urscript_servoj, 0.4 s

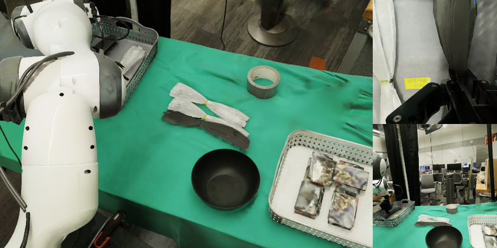R joints 36 57 16 -69 -19 122 44, 529 539 12, 3 -6 -100, -19 98 -6, 12. Camera 10 -227 961, 45 32 -83, 58 -82 0
servoj([0.6208, 0.9905, 0.2857, -1.1976, -0.3364, 2.1362, 0.7636])
rq_move(217)

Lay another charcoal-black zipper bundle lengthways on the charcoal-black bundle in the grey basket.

servoj([0.6162, 1.0209, 0.2903, -1.1597, -0.3385, 2.1357, 0.7340])
rq_move(239)
